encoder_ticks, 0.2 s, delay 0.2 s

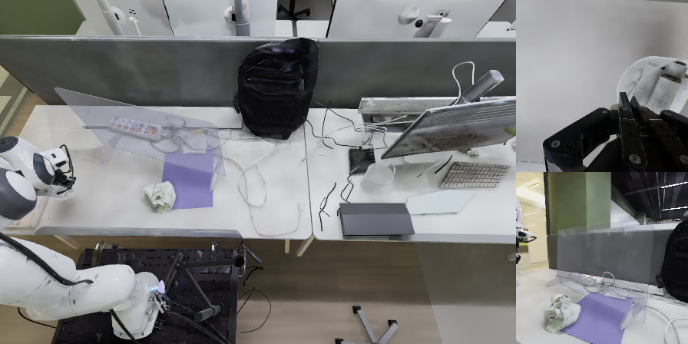R joints 11 10 29 -137 4 153 36, 398 353 171, 1 16 -99, 1 99 16, 5. Camera 5 -464 1106, 44 1 -90, 1 -100 -1
2174,2157,2374,489,2094,3784,2458,5

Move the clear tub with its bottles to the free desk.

2242,2256,2366,579,2003,3782,2539,0
